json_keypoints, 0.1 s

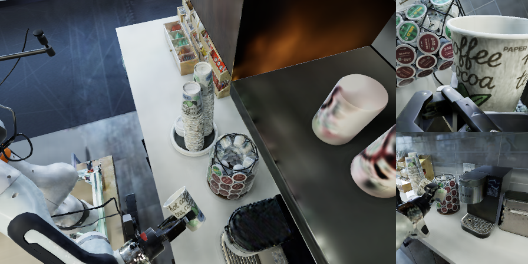R 442 -189 274, 92 39 -4, 21 -39 90, 69. Camera 420 -375 1054, 14 50 -86, 96 -28 -1
{"arm": {"points": [332.0, -235.7, 279.1, 433.2, -171.5, 233.9, 451.7, -206.3, 314.0]}}

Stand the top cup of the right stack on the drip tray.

{"arm": {"points": [338.3, -258.1, 252.4, 440.9, -192.5, 213.0, 461.1, -241.5, 284.4]}}
